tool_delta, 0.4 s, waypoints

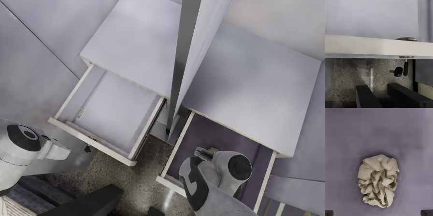R 228 827 4, 3 100 7, 90 0 -45, 77. L -406 741 63, 30 95 -8, 85 -30 -43, 77. Camera 758, 0 96 28, 100 0 0

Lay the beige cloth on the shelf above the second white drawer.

R518499543500497501501 L500500500501500499501
